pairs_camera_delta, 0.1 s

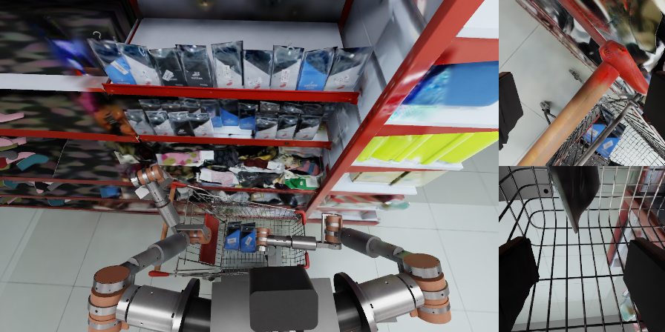R 172 468 1225, 41 36 84, 1 -92 39, 50. L -419 106 1091, -4 20 98, 76 -64 16, 72. Camera 1538, 0 -48 -88

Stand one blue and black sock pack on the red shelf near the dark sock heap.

R: position x=-1 y=-5 z=-10 rotation rx=+0.0 ry=+0.0 rz=+0.1 grip=-1 | L: position x=+0 y=+0 z=+0 rotation rx=+0.0 ry=+0.0 rz=+0.0
